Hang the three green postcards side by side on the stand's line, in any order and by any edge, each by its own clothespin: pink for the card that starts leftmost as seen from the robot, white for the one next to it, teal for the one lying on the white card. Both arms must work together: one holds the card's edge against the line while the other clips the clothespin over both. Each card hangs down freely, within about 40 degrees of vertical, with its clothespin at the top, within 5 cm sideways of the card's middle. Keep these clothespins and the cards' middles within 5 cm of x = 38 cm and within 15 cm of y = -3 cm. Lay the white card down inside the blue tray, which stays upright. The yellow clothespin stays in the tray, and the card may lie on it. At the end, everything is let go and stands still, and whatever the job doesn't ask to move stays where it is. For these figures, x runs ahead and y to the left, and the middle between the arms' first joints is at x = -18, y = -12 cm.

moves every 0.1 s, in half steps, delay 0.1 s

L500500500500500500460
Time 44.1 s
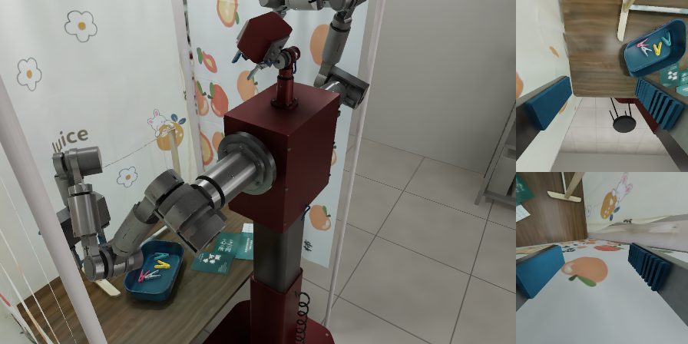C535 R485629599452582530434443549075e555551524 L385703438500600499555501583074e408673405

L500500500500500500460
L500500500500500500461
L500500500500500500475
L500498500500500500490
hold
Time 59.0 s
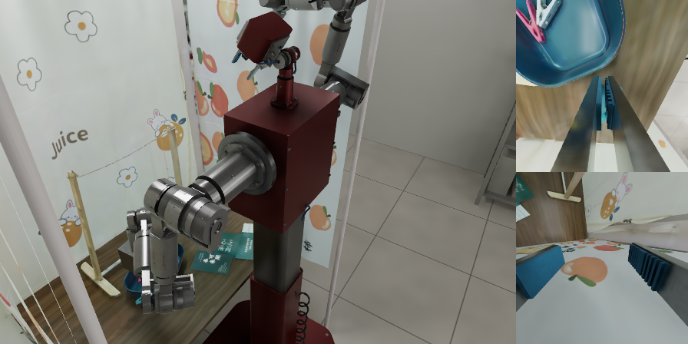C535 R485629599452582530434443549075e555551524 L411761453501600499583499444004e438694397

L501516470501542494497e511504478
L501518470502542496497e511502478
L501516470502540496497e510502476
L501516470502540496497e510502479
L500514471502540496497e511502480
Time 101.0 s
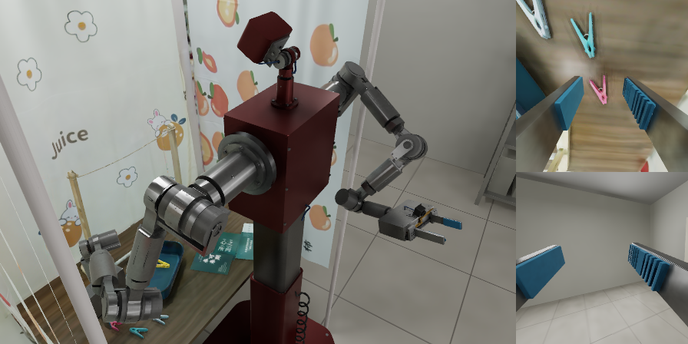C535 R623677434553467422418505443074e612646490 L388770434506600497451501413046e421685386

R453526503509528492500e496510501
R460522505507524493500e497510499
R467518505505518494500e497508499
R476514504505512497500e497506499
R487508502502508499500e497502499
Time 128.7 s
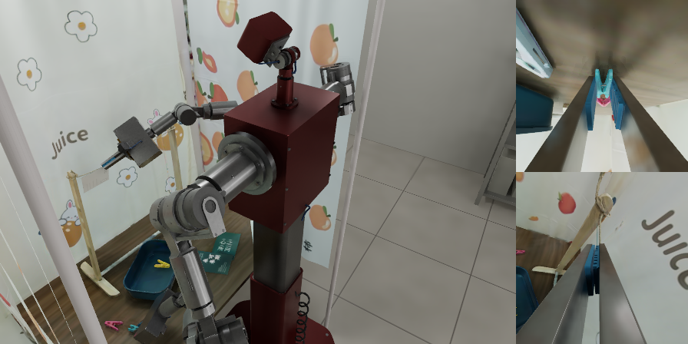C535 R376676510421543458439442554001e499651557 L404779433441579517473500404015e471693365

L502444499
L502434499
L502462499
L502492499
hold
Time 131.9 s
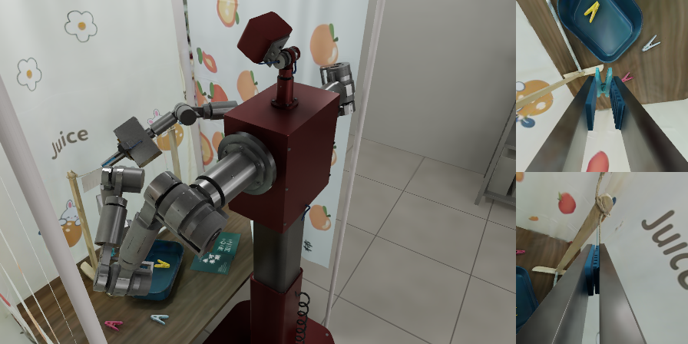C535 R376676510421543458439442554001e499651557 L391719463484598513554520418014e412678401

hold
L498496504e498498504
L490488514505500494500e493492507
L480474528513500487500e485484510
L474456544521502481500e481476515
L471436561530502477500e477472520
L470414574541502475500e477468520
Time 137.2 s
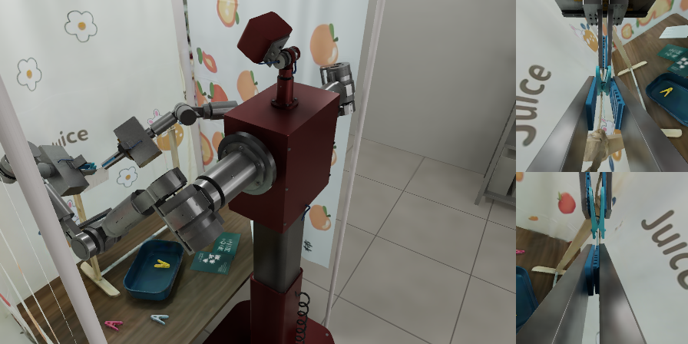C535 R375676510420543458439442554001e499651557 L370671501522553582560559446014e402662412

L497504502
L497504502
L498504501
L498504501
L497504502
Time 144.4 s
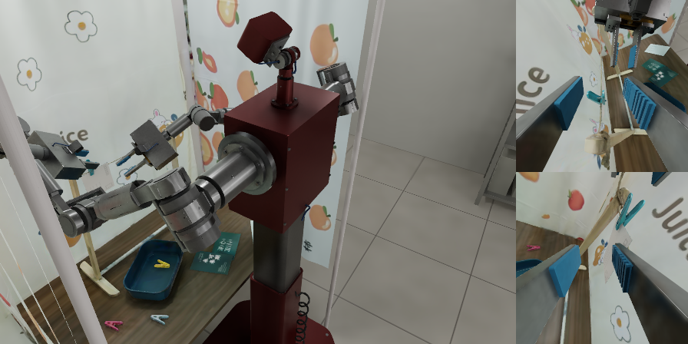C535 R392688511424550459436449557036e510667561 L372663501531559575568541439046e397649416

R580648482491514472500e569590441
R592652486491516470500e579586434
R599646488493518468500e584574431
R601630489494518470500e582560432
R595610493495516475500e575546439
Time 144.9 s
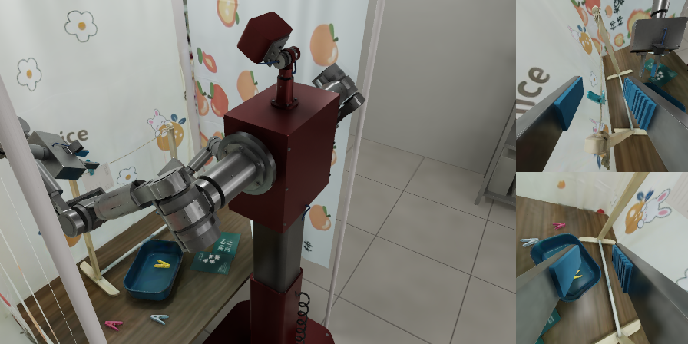C535 R415725508434566466435470570036e527686547 L372663501531559575568541439046e397649416

R577584496496514481500e559530452
R547550497498510487500e536516471
R518518498e514504488
hold
hold
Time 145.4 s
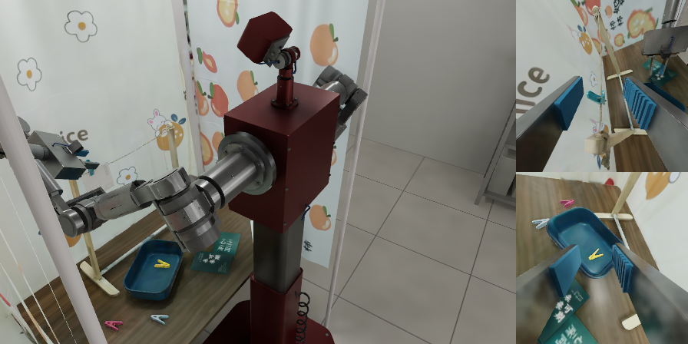C535 R426737507438572469437478575036e538691537 L372663501531559575568541439046e397649416

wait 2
R506516501497504499500e513504494
R524556500489512498500e540512473
R555604499480524492500e570518447
R590640494477530487500e590514429
R618650485480530485500e595506426
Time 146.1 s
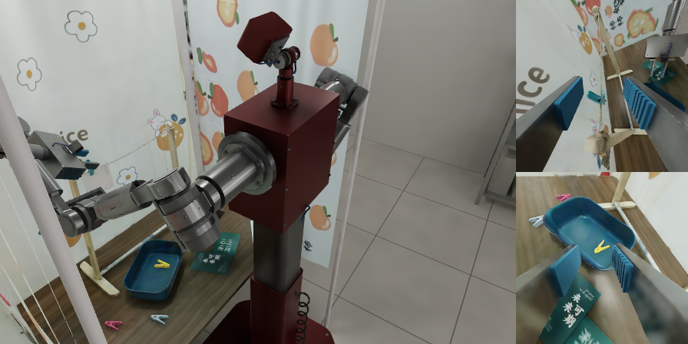C535 R436756507436571470449491586036e547693530 L372663501531559575568541439046e397649416

R621630478485526486500e583498436
R587584482492516488500e554494458
R538534491497506495500e520496484
R505504497
hold
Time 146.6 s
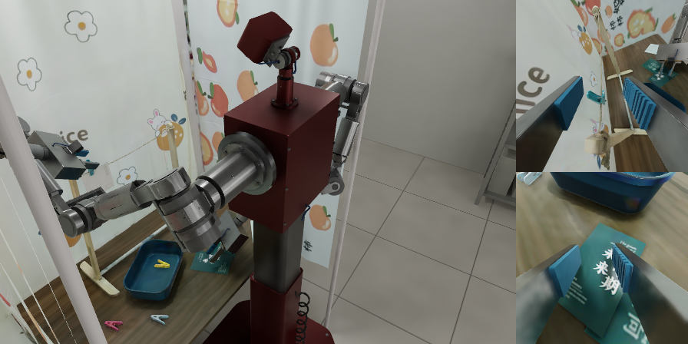C535 R454775504439574473460500592036e560693520 L372663501531559575568541439046e397649416

hold
hold
R498516501e492502506
R497544509e479504515
R497550514e475504517
R497524509e487502509
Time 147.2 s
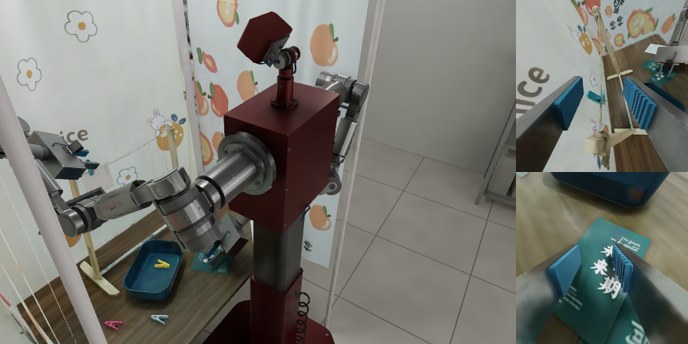C535 R454781505439574473460500592036e558694521 L372663501531559575568541439046e397649416

R498504501
hold
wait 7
R498502487500496500500
R498502475498492501500
R500502471498490501500
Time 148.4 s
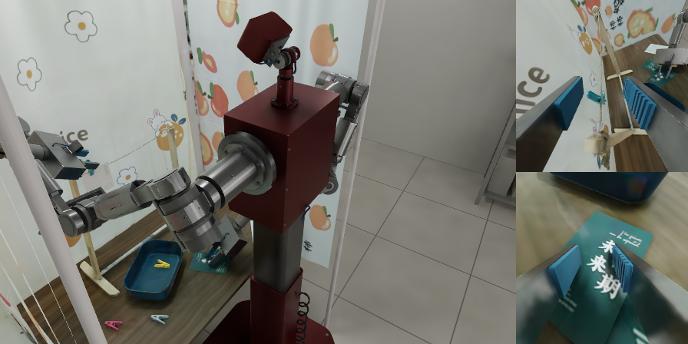C535 R452781503438573471457500590036e556694523 L372663501531559575568541439046e397649416

R500502471499492503500
R500502471499492503500e496504519
R500502471498492501500e494504523
R509504474502490499500
R510500476502490499500
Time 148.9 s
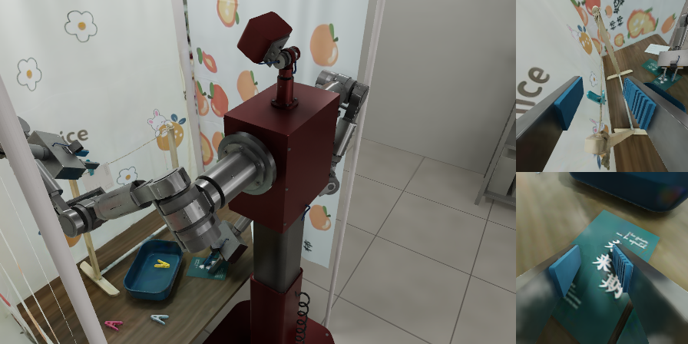C535 R453782496440572466451500587036e555694525 L372663501531559575568541439046e397649416

R509500474500488500500
R509502477500490500500
R510502479500492500500
R509500482500492500500e500504517
R511502488502494499500e502504521
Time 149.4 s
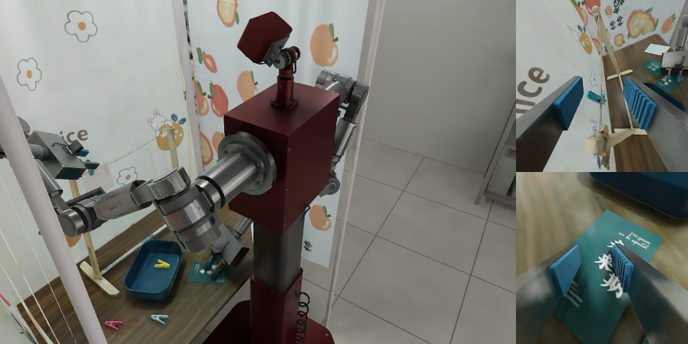C535 R455782489443572461443500582036e555694526 L372663501531559575568541439046e397649416

R513504494503494498500
R513502494502494499500
R513502494
R511502495502496499500
R511502495502496496500
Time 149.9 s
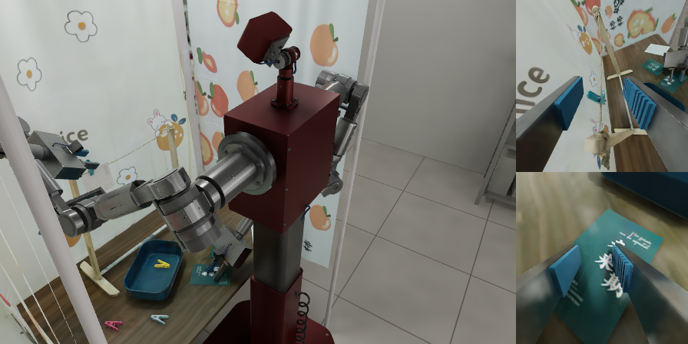C535 R458782488445573460440500580036e555695528 L372663501531559575568541439046e397649416

R509502496501496497500
R508502494
R509502496502496499500
R508502497
R508502497
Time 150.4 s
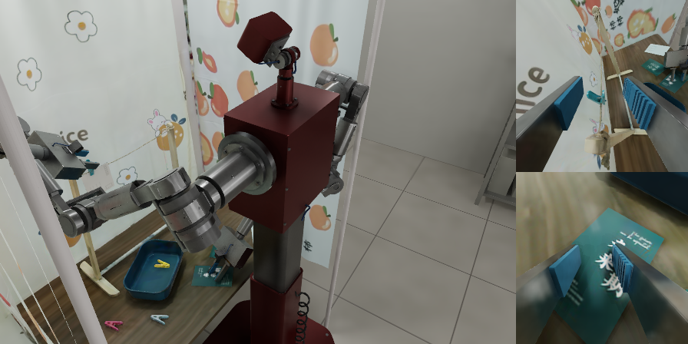C535 R459782487447574459438500579036e556695529 L372663501531559575568541439046e397649416

R508502497502498499500
R505502497e498502511
R505502497e499502513
R506502498502496499500
R506502498
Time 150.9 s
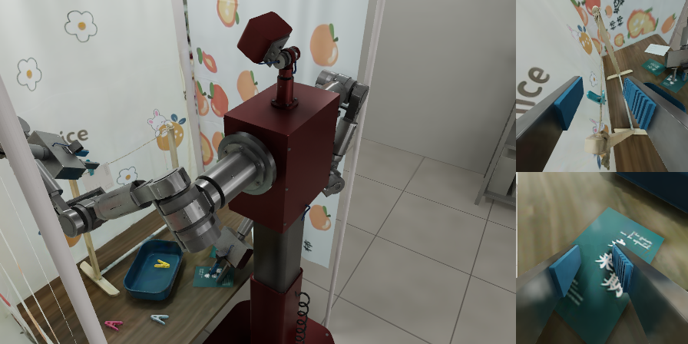C535 R460782486448575458437500578036e556695530 L372663501531559575568541439046e397649416

R506504498
R506502498502498499500
R508502497
R508502497501496497500
R506502498
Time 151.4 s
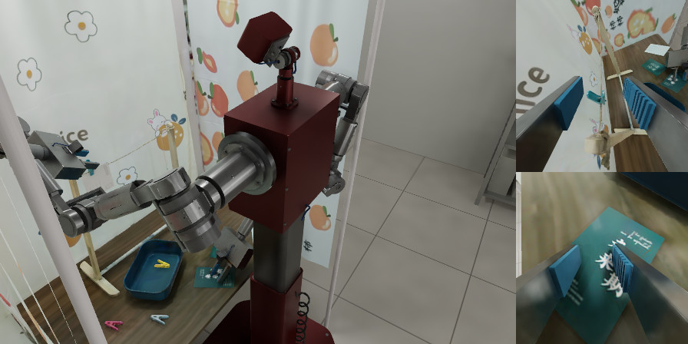C535 R461782485450575458436500577036e556695530 L372663501531559575568541439046e397649416

R506504498
R504504499
R503502501
R504502499
R504502499
R500500500
hold
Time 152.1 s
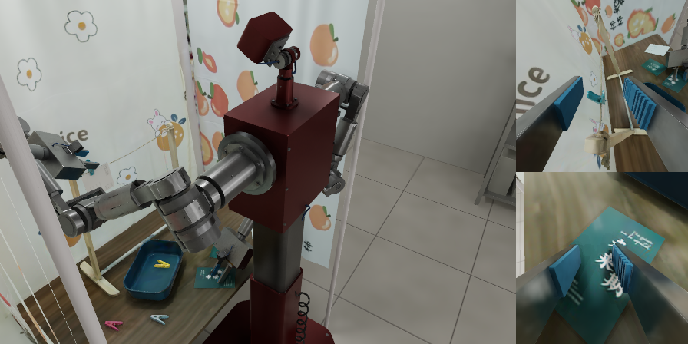C535 R462782485450576458435500576036e556695530 L372663501531559575568541439046e397649416

R503500501
R503498501
hold
hold
hold
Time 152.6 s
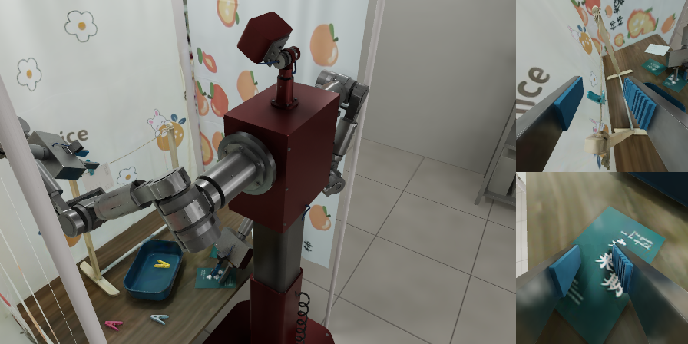C535 R462782485451576457435500576036e557695531 L372663501531559575568541439046e397649416

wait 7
R510502500502496499500
R522502500503490498500
R527502501505488497500
R530504501505488497500
R528504502502488496500
R526502506504488495500
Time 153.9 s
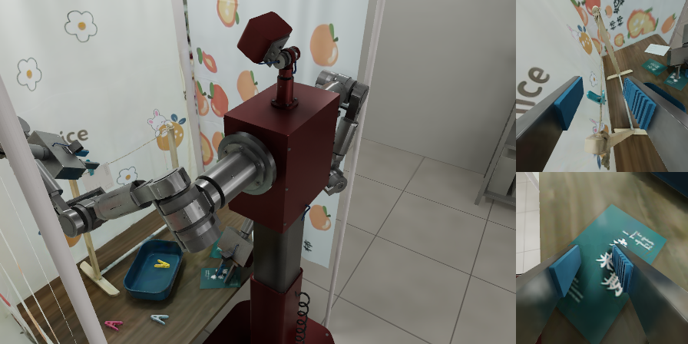C535 R468782485457578455428499569036e559696533 L372663501531559575568541439046e397649416

R528504512507488495500
R528504512507488495500
R528504512507490495500
R522506511505490497500e500502524
R522506514508490494500e495502525
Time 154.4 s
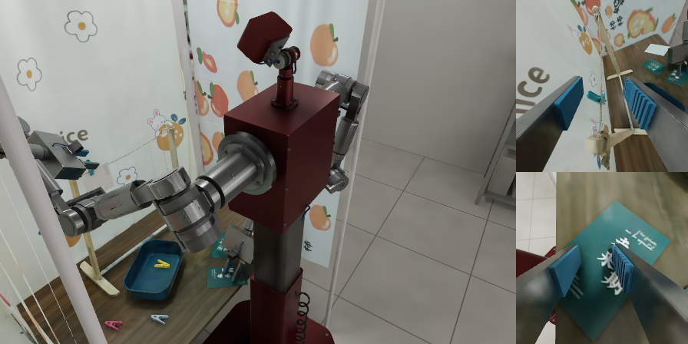C535 R474782487464581455421499562036e560697537 L372663501531559575568541439046e397649416

R524504520513490494500
R525504522514488493500
R521504520513490494500
R519504521511490495500
R521504524511490495500
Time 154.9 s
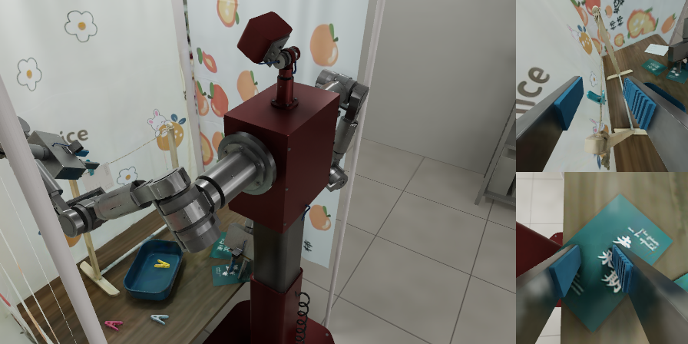C535 R479782491472587460417498555036e559697541 L372663501531559575568541439046e397649416

R522504526513490494500
R524506527514490493500
R515504519508492494500
R515504519508492494500
R520504525511490495500
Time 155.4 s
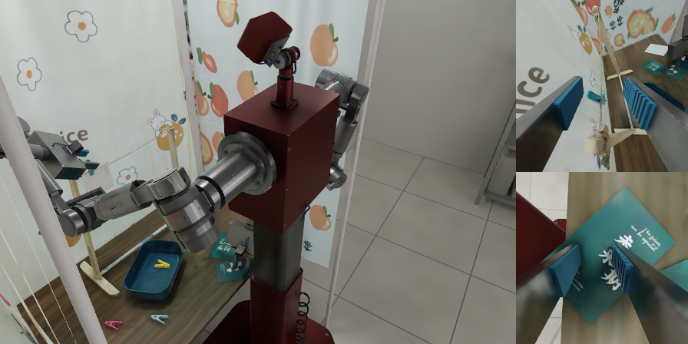C535 R483783495479592466413498549036e559697542 L372663501531559575568541439046e397649416

R522504529513488494500
R524504527513490494500
R516502520509492496500
R517504522509492496500
R520504525511490495500
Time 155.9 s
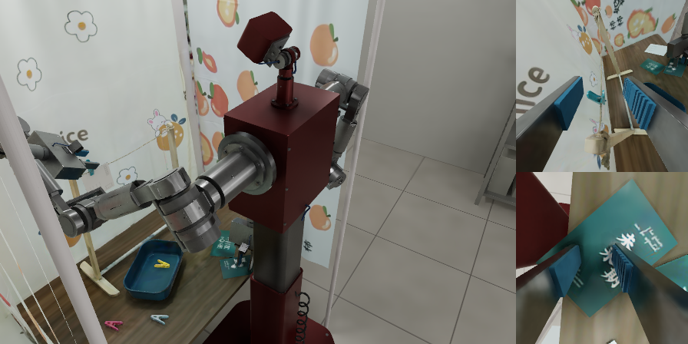C535 R488783501484595473409497542036e558697544 L372663501531559575568541439046e397649416

R521502527513490494500
R538514549521484488500
R520504525511490495500
R528514541516488492500
R523506533514490493500
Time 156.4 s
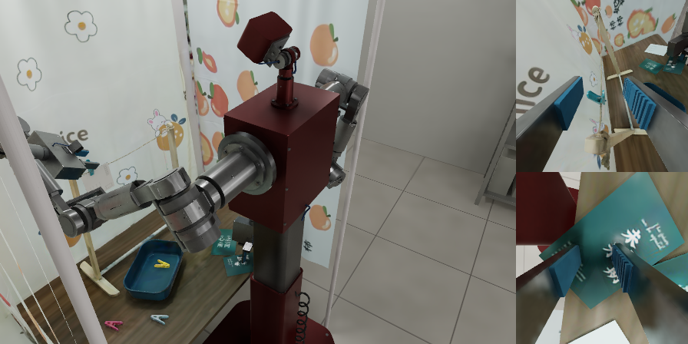C535 R492783505491598480406498535036e557697545 L372663501531559575568541439046e397649416

R522502529513490494500
R522500526511490495500
R536514546518486490500
R512510518507494495500
R502504506
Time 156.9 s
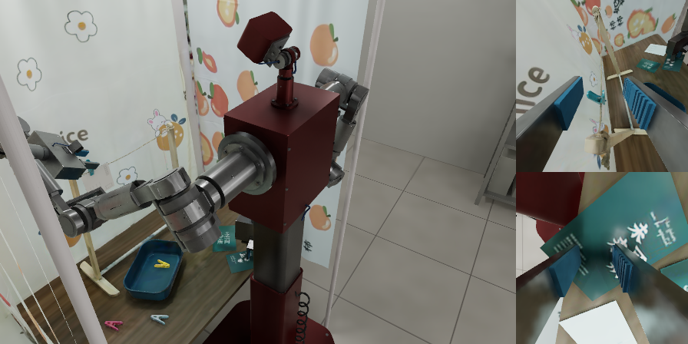C535 R496784510496599487404500529036e557696547 L372663501531559575568541439046e397649416

R501498504
R502496506
R502476506
R502458503
R499444498
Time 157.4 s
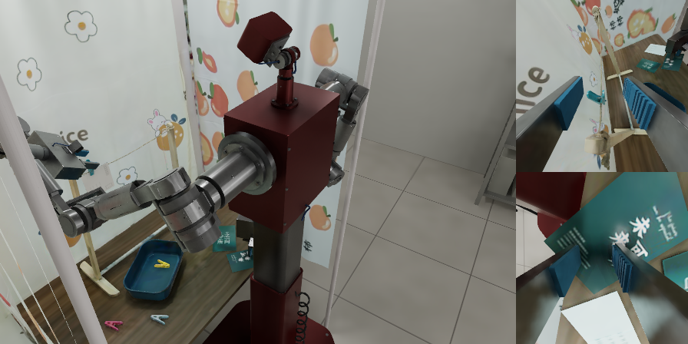C535 R497780512497599489404500528036e557696548 L372663501531559575568541439046e397649416

R500438500
R500464500
R500494500
R497504499
R497506499
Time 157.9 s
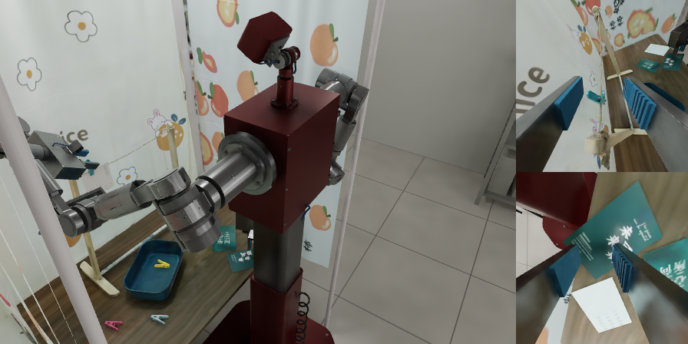C535 R497772512497599489404500528036e557696548 L372663501531559575568541439046e397649416

R500500500
R500500500
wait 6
R499502503e499500498
R499504513506498501500e504500495
R500508524509498503500e509502492
R503512537514498503500e518502490
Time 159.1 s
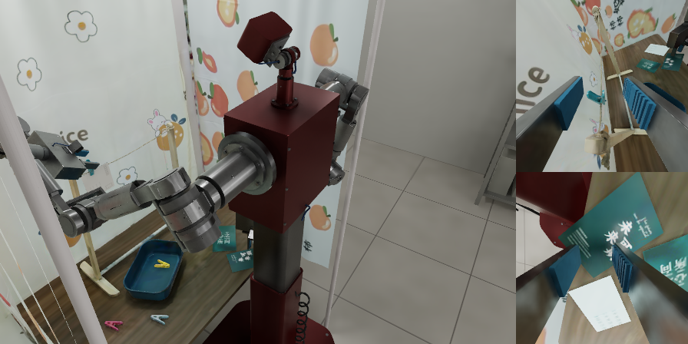C535 R497774515496600492404498527036e559697547 L372663501531559575568541439046e397649416

R504514548518496505500e520502486
R509516559522494504500e526502485
R515514568526492502500e530502480
R519512574530490501500e533502477
R524508578532490500500e536500478
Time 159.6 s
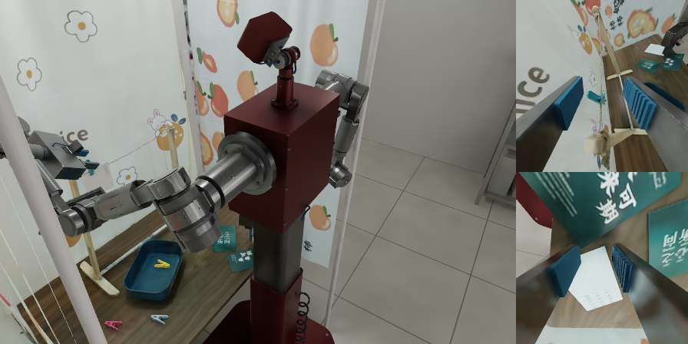C535 R499777531492599514402490519036e565697543 L372663501531559575568541439046e397649416

R531504581533488499500e537498477
R537498583537486497500e541496475
R542492583539484493500e540496473
R544484579538484491500e537494472
R547478572538482489500e540492473
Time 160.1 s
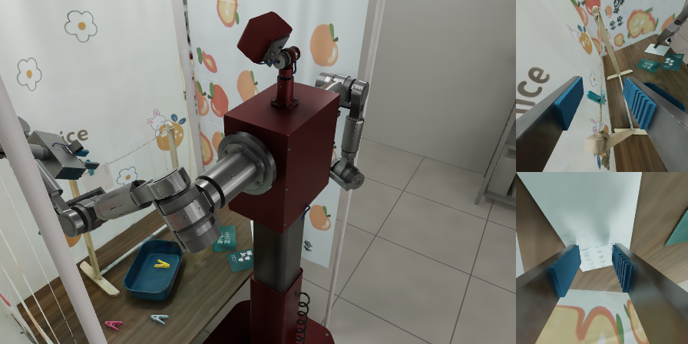C535 R509776553492589545401490502036e575696536 L372663501531559575568541439046e397649416

R548474567537482487500e538490474
R547470558536482485500e536490475
R544466550535480484500e535488476
R539464543530482484500e533488477
R535464534528484484500e530488480
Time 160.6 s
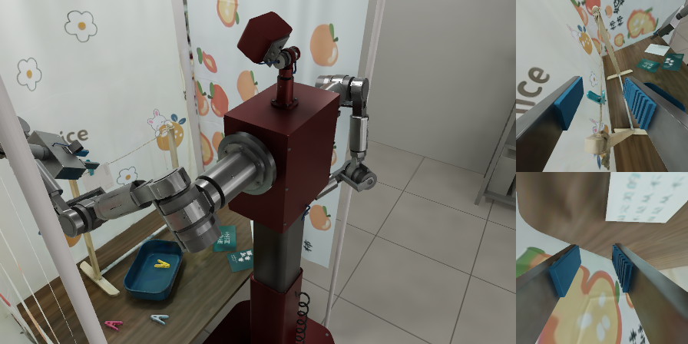C535 R520768569492571570402506483036e584694530 L372663501531559575568541439046e397649416

R530468526526484485500e526488482
R525472519520486486500e523490484
R519476514517488489500e519492489
R513482508512492492500e514494493
R508490504507494495500e508496494
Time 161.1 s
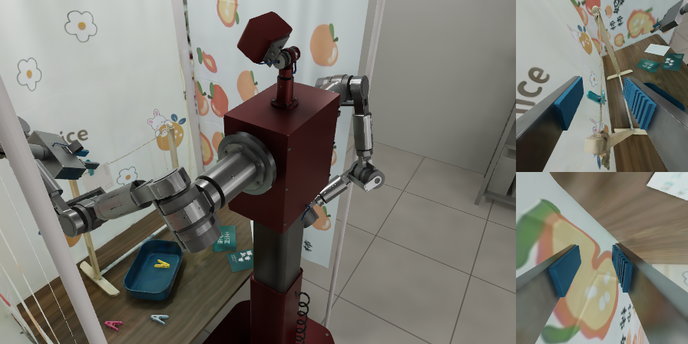C535 R526761574491558581406521474036e590691527 L372663501531559575568541439046e397649416

R504496502e503498498
hold
hold
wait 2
R497502492501496497500e498500497
R496510473501486487500e498498494
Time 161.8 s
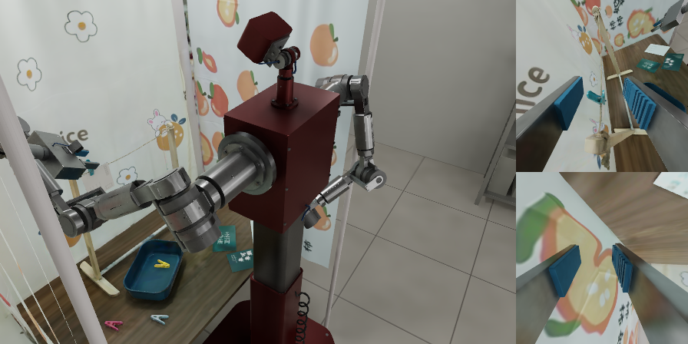C535 R527760574490557581407522472036e591690525 L372663501531559575568541439046e397649416

R494518446502470474500e500496490
R492522421505456465500e501494484
R493524401508444458500e504492481
R493524384512434453500e506490477
R497522369515426451500e505488472
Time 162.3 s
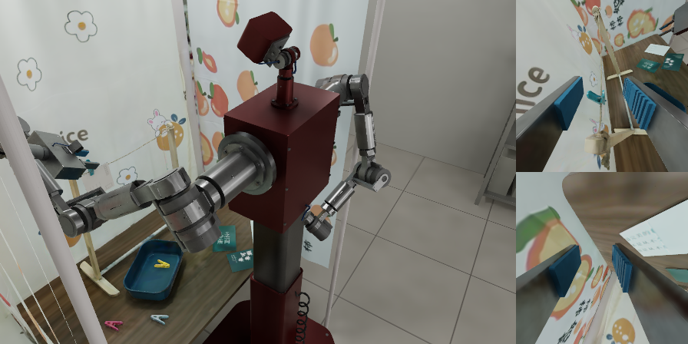C535 R525766552474558577441553440036e591689521 L372663501531559575568541439046e397649416

R502518361518422452500e507486471
R507512357522418454500e507484471
R510506358525418459500e507484471
R512500366525422466500e505484472
R515494376527428472500e506484474
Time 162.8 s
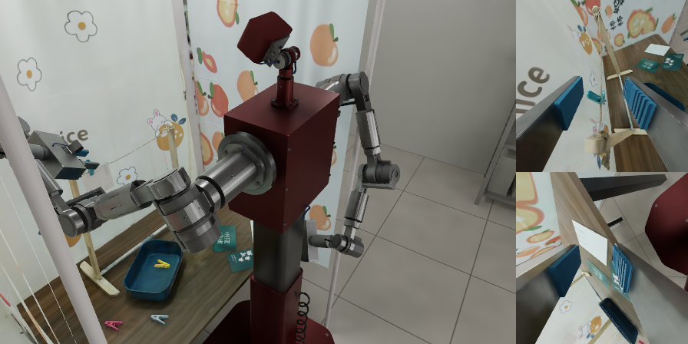C535 R527769515446560559518577439036e593685514 L372663501531559575568541439046e397649416

R516492392526438478500e503486476
R514490411520448484500e504488481
R511492434515462490500e505490487
R508494463509478496500e502494492
R503496486504492499500e501498497
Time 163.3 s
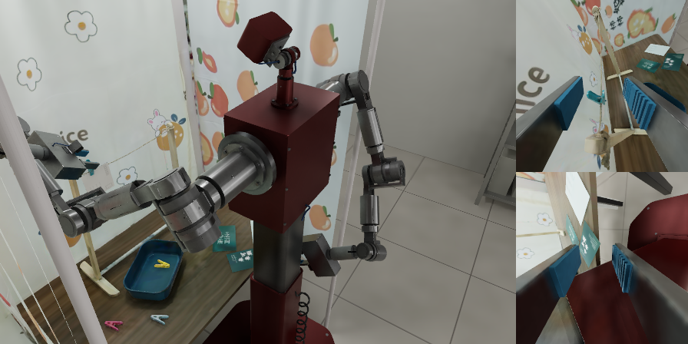C535 R530767495432559544549581468036e594682510 L372663501531559575568541439046e397649416

hold
hold
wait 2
R493508505e496506505
R474524515e480516514
R454538529e463528523
